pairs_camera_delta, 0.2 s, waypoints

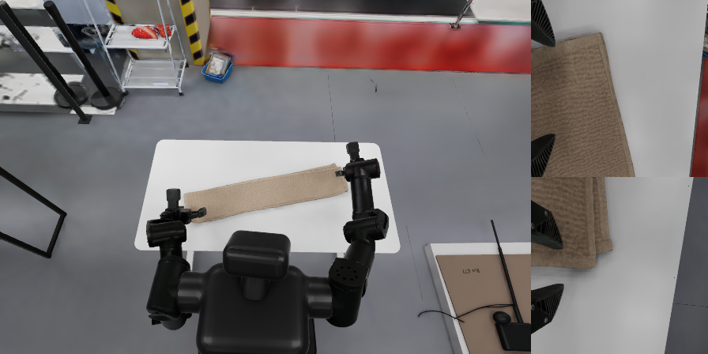R 391 -20 1499, -2 2 100, 99 -15 2, 43. L -319 136 1373, 21 -18 96, 98 3 -20, 95. Camera 1332, 2 -48 -87

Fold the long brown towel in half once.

R: position x=-2 y=+1 z=+5 rotation rx=+0.1 ry=-0.1 rz=-0.2 grip=+1
